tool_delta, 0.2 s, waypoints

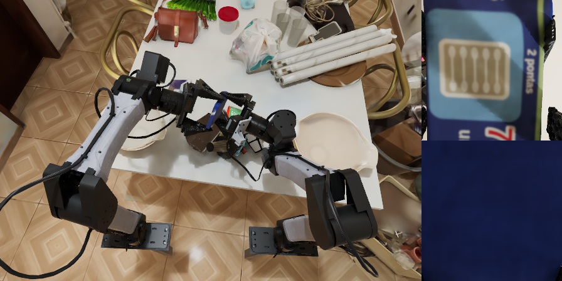R 32 593 416, -88 -10 46, 33 -82 46, 78. L 15 556 368, 94 34 -7, 33 -82 46, 94. Camera 858, 1 89 46, 100 -1 0

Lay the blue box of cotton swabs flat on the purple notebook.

R500500500500500500496 L507499507502505500500
